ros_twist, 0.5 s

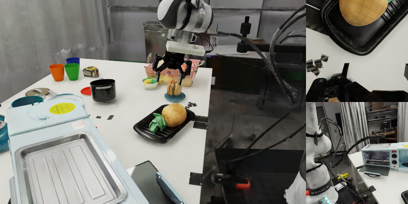R 360 -478 131, 19 7 -98, 96 20 20, 88. Camera 374 464 520, 4 -89 -45, -100 -5 0

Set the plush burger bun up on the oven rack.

twist: {linear: {x: -0.045, y: -0.115, z: -0.012}, angular: {x: -0.22, y: -0.10, z: 0.61}}
gripper: {position: 0.088}
